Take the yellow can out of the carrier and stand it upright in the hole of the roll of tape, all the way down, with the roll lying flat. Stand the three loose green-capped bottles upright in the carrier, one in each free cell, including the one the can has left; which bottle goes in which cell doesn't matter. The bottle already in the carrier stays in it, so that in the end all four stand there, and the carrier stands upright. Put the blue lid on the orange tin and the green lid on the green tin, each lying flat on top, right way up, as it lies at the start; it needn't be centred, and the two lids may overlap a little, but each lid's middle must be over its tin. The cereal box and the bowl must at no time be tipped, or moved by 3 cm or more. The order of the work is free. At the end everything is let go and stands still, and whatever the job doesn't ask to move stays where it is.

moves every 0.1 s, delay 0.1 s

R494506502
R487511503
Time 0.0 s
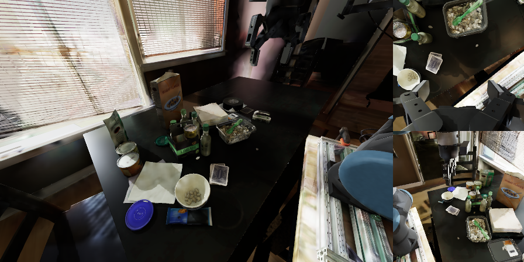C536 R547514349500600500598500520085

R473524507500498500500
R460536509500496500500
R446549512500494500500
R435559515500492500500
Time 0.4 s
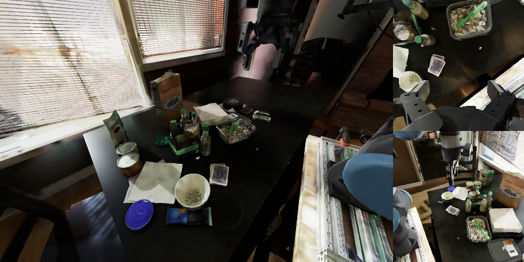C536 R542518351500600500598500521085

R427566516499490500495
R423570517499489500495
R421573517499488500494
R420574517500488500490
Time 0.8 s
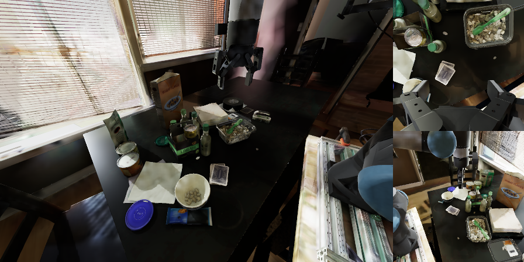C536 R525533356500600500596500529083

R419574517500488500500
R419573517500489500500
R425568516500490500500
R431563515500492500500
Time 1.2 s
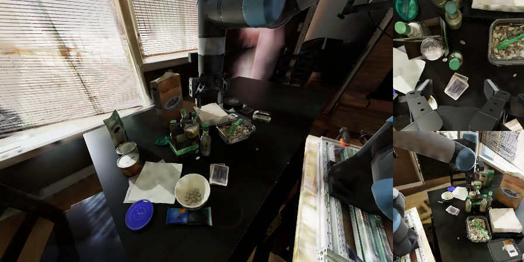C536 R506550361500600500592500538075

R444551512500494500500
R456541509500495499500
R471528505
R483518502
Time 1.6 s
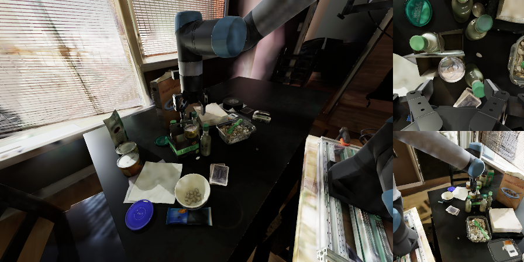C536 R492562364500600500590500543075

R491510501
R496506500
R499504499
R500503499
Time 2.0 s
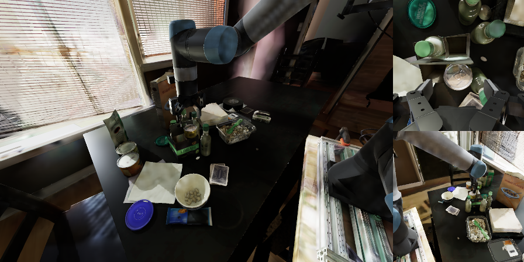C536 R488565365500600500590500545075

R500502499
hold
hold
hold
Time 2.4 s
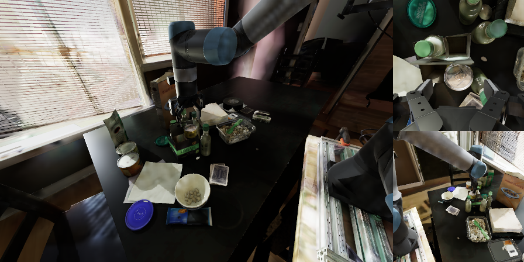C536 R488566364500600500589500545075

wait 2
R501509499
R501518499
R501531499
R501542499
R501543499
R501542499
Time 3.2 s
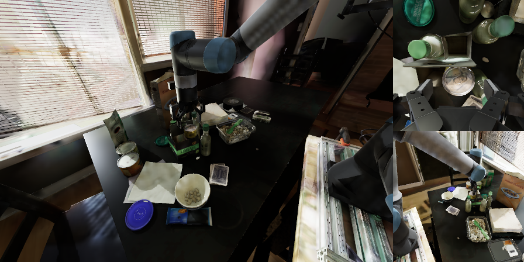C536 R488572364500600500589500545075

R501531499
R501520499
R501512499
R501506499
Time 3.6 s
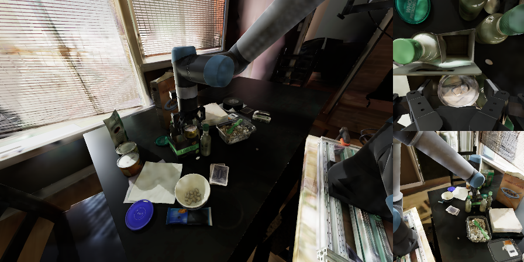C536 R488580364500600500589500545075

R501503499499501500460
R501502499499501500460
R500501499499500500460
hold
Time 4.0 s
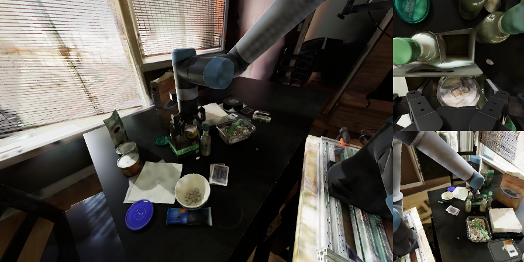C536 R488581364500600500590500544069

R500500500500500500460
R500500500500500500460
R500500500500500500460
R500500500500500500460
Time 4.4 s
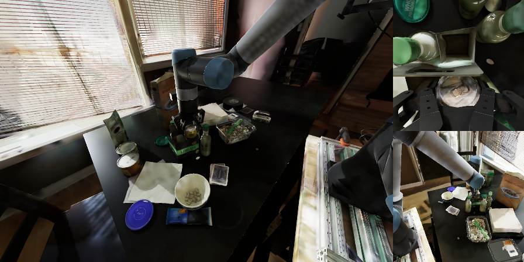C536 R488581364500600500590500544050

R500491500
R500482501
R500461501
R499442502
R499424502
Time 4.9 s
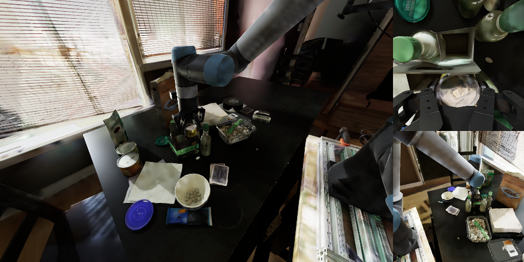C536 R489578364501600499590499544050

R499412502
R500403500
R501399498
R504403496
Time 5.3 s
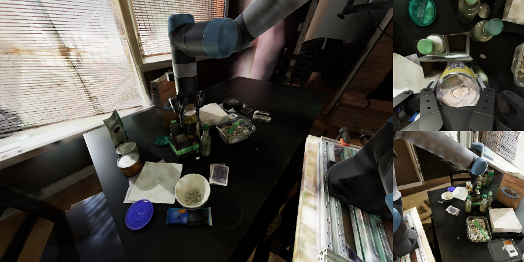C536 R489560364501600499590499544050

R507409495
R513426507
R518442519
R527461542
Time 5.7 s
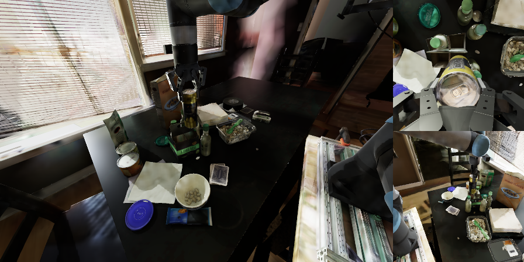C536 R491539363501600499590499544050

R535476561
R542487577
R548494588
R551500593
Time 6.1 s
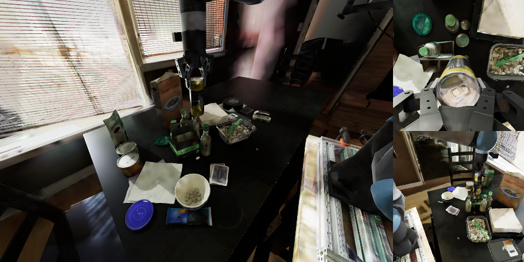C536 R498533376501600499590500544050

R554506596
R555511597
R557516597
R557520596
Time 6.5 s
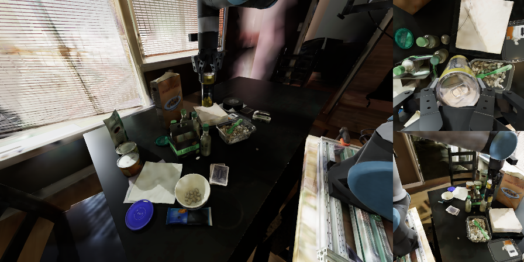C536 R511535398501600499590500544050

R558523596
R558525595
R559526595
R559527595
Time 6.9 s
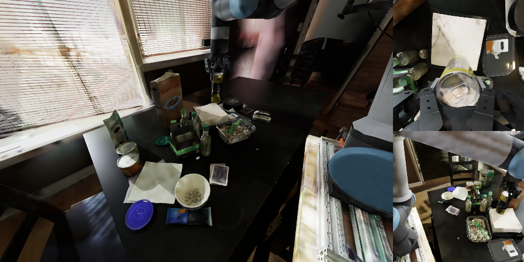C536 R524541421501600499590500544050

R559528595
R559528595
R559528594
R559528594
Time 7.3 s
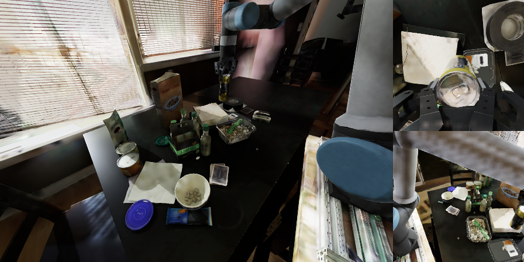C536 R538548443500600499590500544050

R559528594
R556526589
R552524583
R543519567
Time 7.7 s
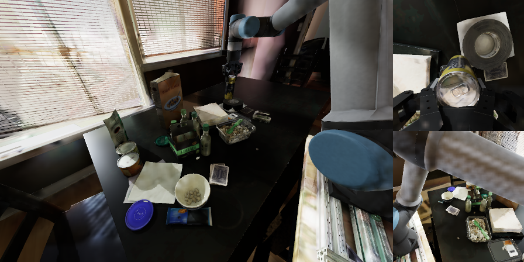C536 R552555465500600499590500544050

R534514553
R522509535
R514504522
R507501512
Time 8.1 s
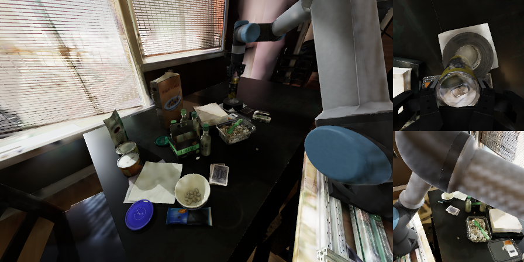C536 R561560478500600499590500544050

R504499507
R502498504
R501498503
R501498502
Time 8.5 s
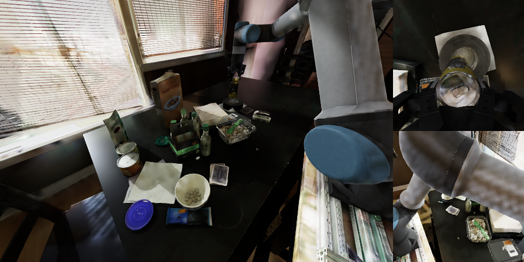C536 R562560480500600499590500544050

R501498501
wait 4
R504505504
R508511507
R510527509
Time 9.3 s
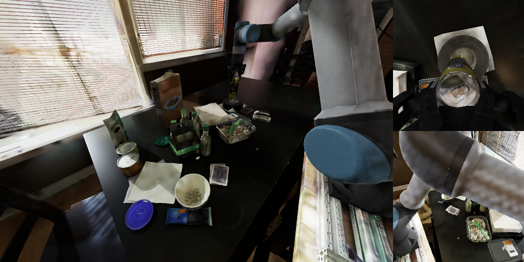C536 R562560481500600500590500544050

R511542509
R508551507
R505555504
R503550502
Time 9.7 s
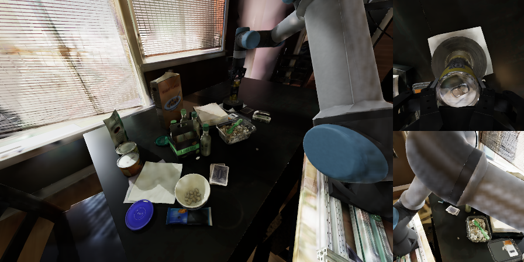C536 R565566483500600500590500544050

R502543500
R501530499
R500520498
R500512498500500500527
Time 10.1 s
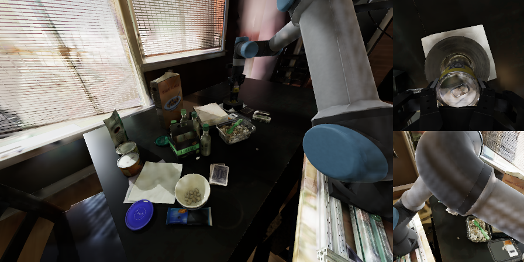C536 R565577484500600500590500544050

R500508498500500500527
R500506498500500500527
R500505498499500500527
R500504499499500500525
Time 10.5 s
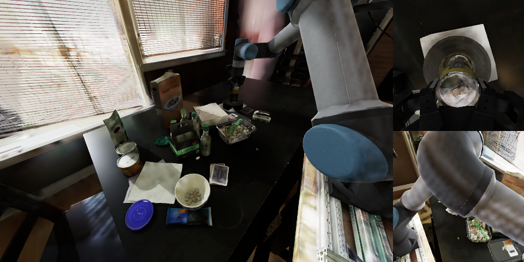C536 R565579484500600501590499544059

R500503499499500500509
R500502499
hold
hold
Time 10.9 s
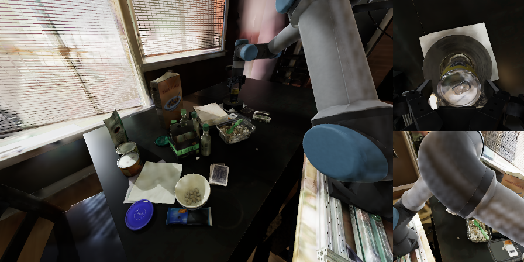C536 R565580484500600500590500544076

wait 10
R500490500
R500481500
R500462500
R500444500
R497439495
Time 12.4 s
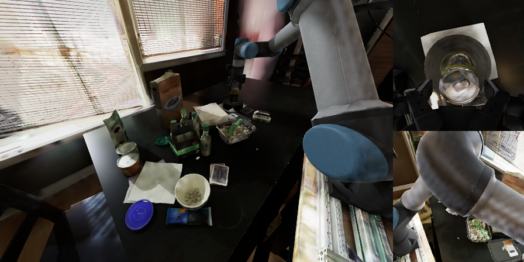C536 R565577483500600499590500544076

R494440489
R486454472
R477468456
R467482436501500500495
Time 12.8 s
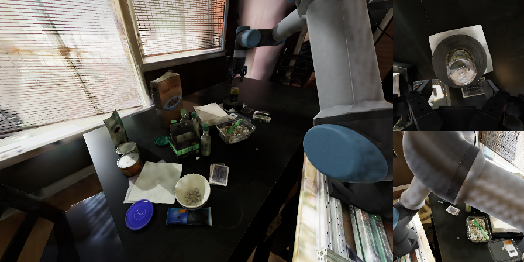C536 R564564481500600500590500544076

R459491420500500500495
R454496409501500501492
R451499402500500500492
R450500399500500500493
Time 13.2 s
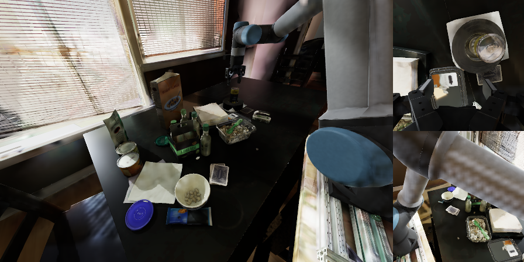C536 R556561464500600500590500544072

R450501397500500500494
R450501396501500500493
R450502396501500500494
R450502396501500500494
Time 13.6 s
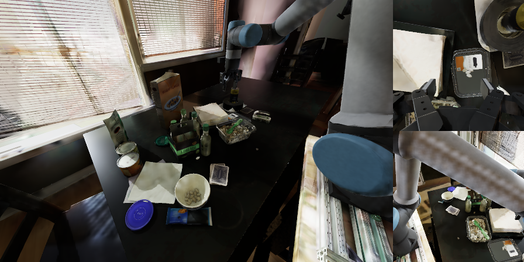C536 R544562440500600499590500544066

R450502396500500500494
R450502396500500500494
R450502396500500500494
R450502396500500500493
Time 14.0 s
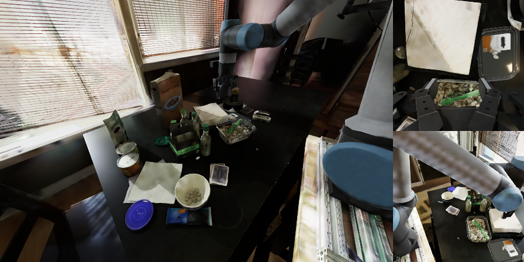C536 R531562415500600500590500544060

R450502396501500500494
R450502396501500500494
R450503396501500500494
R454502403500500500494
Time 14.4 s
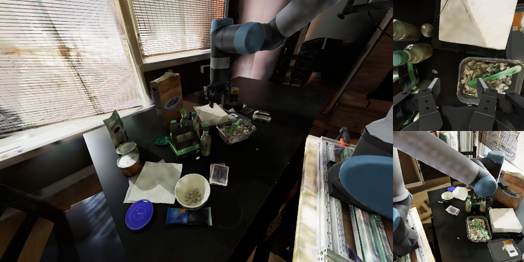C536 R519563390500600500590500544054

R457502409500500500495
R466502427
R473501442
R483500461
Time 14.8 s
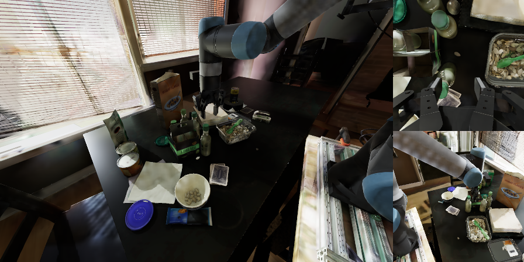C536 R509564369500600500590500544049

R490500476
R495499486
R497499492
R499499496
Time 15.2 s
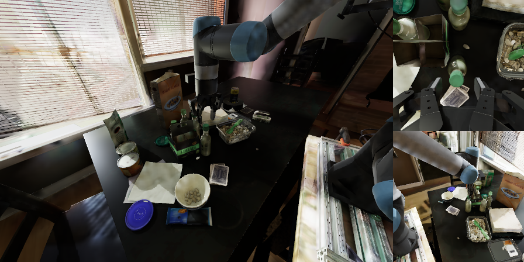C536 R505564362500600500590500544049

R499499497
R500499498
hold
hold
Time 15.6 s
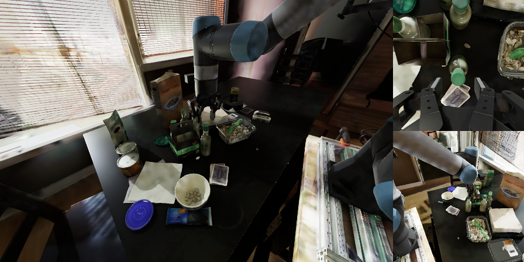C536 R505564361500600500590500544049

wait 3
R500511500
R500521500
R500529500
R500535500
R501529500
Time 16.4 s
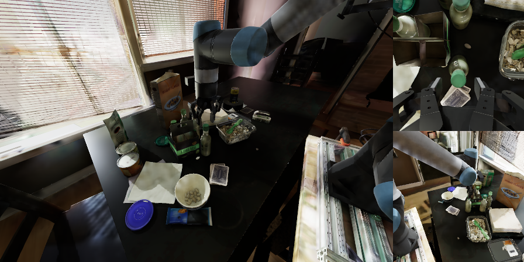C536 R505567361500600500590500544049

R501521499
R501513499
R501508500
R500505500500500500460
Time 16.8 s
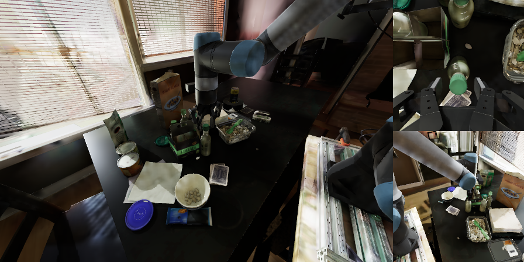C536 R505572361500600500590500544049

R500504500500500500460
R500503500500500500460
R500502500
R500501500500500500463
